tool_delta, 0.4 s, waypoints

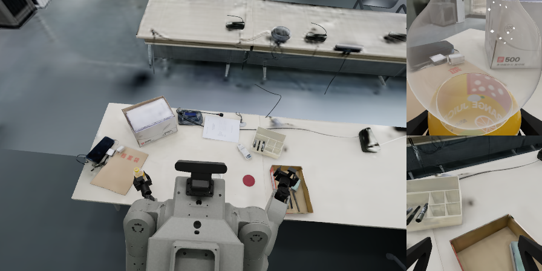R 558 1300 492, 44 38 81, 87 1 -49, 90. L -389 1416 502, -45 17 88, 89 0 46, 62. Camera 1573, 2 87 50, 100 -2 0

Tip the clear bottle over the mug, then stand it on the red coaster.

R500500500500500500499 L503549490483501503484
